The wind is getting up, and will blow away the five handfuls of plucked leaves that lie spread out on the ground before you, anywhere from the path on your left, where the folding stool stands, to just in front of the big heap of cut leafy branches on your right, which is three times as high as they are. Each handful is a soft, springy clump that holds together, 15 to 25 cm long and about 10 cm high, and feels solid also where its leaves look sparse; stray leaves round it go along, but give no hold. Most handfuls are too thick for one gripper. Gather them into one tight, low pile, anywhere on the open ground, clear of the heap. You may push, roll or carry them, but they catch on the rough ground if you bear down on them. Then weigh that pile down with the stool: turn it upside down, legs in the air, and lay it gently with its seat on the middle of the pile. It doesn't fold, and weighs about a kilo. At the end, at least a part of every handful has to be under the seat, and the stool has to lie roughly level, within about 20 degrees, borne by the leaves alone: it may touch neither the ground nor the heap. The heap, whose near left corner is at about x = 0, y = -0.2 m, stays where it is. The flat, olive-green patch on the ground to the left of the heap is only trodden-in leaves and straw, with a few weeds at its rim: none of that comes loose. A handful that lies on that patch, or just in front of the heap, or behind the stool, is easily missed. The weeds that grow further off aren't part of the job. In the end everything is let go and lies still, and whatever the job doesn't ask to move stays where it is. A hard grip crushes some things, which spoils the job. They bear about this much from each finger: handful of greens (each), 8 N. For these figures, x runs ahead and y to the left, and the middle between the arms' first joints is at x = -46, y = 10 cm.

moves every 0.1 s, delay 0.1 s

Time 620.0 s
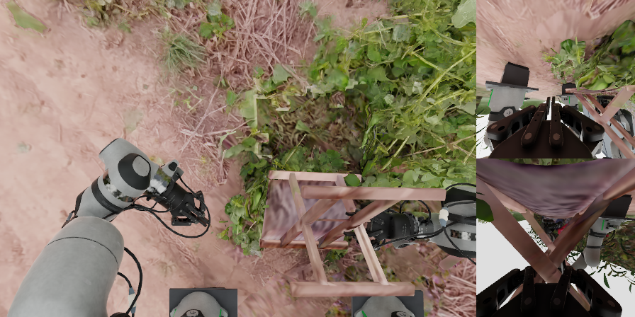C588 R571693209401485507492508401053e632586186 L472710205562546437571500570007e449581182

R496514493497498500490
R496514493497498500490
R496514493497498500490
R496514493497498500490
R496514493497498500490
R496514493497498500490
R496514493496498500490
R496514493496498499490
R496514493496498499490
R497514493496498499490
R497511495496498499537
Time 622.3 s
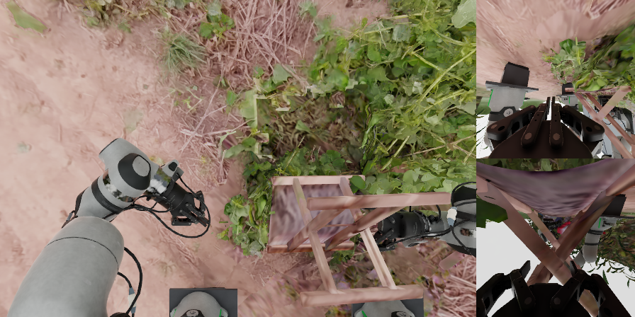C588 R581694209401484506493506400090e637589187 L472710205562546437571500570007e449581182

R529502493
R523499493
R520497492
R520497492
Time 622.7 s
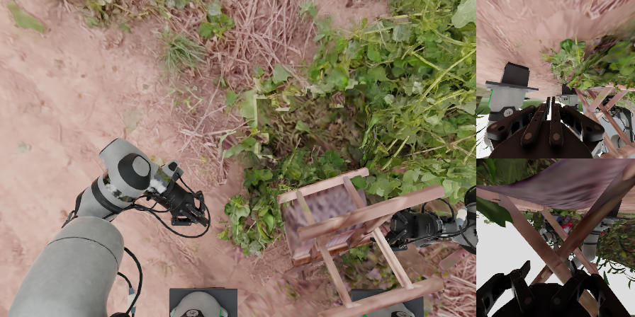C588 R589695209401484507492506400090e641590186 L472710205562547437571500570007e449581182

R521497493
R521496493
R522496492
R522496492
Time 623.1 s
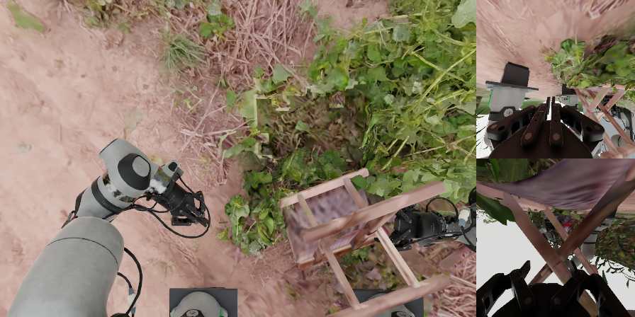C588 R591694209401484506493506400090e642591186 L472710205562547437571500570007e449581182

R522497492
R520498493
R517499494
R514500494
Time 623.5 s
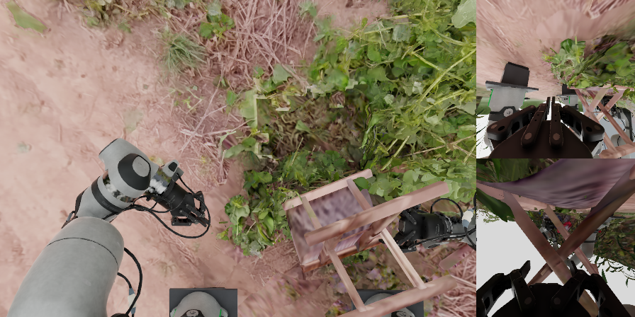C588 R594693208401484506493506400090e643591185 L472710205562547437571500570007e449581182

R512500494
R512501494
R512501494
R511501496
